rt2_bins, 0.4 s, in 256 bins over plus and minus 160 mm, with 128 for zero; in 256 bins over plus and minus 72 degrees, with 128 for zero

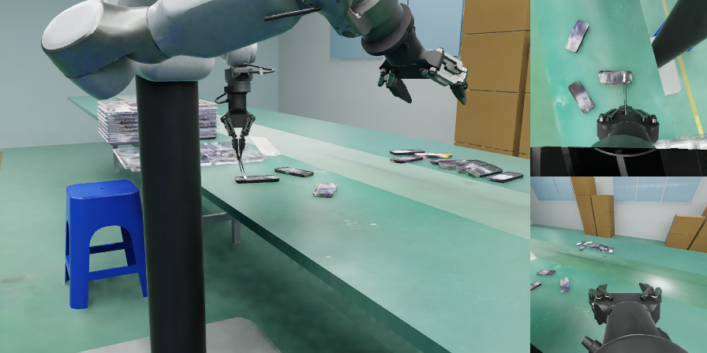R 297 -463 240, 77 29 -57, 37 -93 2, 89. L 228 194 49, -3 -12 -99, -97 23 0, 7. Camera -288 -1091 300, 41 89 -22, 91 -42 0

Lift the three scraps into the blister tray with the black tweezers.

0 128 128 128 128 128 128 0 127 125 123 128 128 128 237
